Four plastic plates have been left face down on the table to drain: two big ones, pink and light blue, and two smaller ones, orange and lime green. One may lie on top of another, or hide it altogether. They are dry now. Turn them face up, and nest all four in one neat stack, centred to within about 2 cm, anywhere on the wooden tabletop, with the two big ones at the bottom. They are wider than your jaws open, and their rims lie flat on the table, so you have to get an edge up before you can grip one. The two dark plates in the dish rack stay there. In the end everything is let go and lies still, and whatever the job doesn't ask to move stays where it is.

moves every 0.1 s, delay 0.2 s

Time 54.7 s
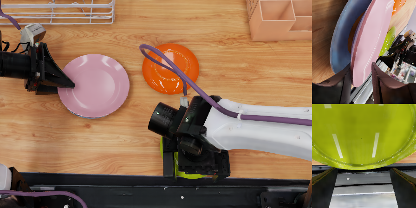C570 R520674267505600491600495501084 L443662321581556516555417513025

R499499512 L468484499503503503500
R498498514 L469474496502503504500
R498498515 L474470494501504504500
R498498520 L488480482505509510506
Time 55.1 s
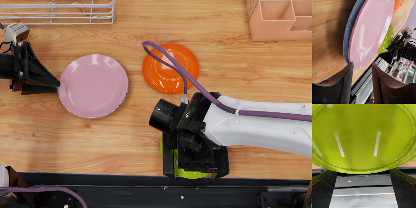C570 R519675268504599490600496500084 L435660321582555519553416514025

R498498521502497501500 L501490470509514516506
R498498523502497501500 L511498460513518521506
R499498524502497501500 L513502457516520524500
R500498518502497501500 L512507462518521526500
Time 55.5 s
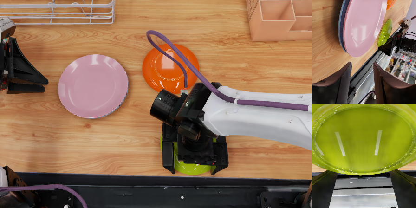C570 R519675272503599488600497499084 L431653319582554520553416511031

R499497512502497501500 L509512465519520527500
R499484506502496500500 L509514469519520527500
R498472504502497500500 L509514471519519527500
R498462504503497500500 L510513476520518527506
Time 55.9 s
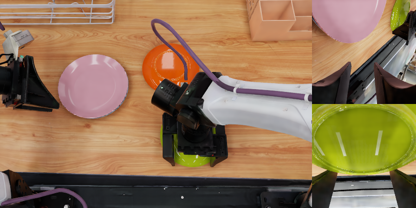C570 R519675276502599488600498499084 L439651305576564514565425491033

R500456504503497501500 L511513479520516527506
R503462518507497501500 L511512484518513526506
R504470532510497501500 L510511489517510524500
R505480537511497500500 L506510497515506521500
